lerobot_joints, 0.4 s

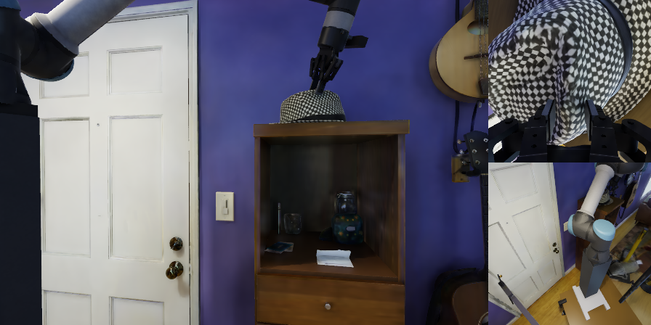R joints -235 -40 51 -88 -72 -18, 608 -488 122, 13 37 -92, -61 -70 -37, 28. Camera -145 -714 -93, 84 54 -1, 54 -84 0
{"j1.pos": -234.5, "j2.pos": -39.8, "j3.pos": 51.4, "j4.pos": -87.6, "j5.pos": -71.5, "j6.pos": -17.6, "grip.pos": 33}

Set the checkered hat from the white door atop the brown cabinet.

{"j1.pos": -234.3, "j2.pos": -39.9, "j3.pos": 51.6, "j4.pos": -87.8, "j5.pos": -72.1, "j6.pos": -17.2, "grip.pos": 58}
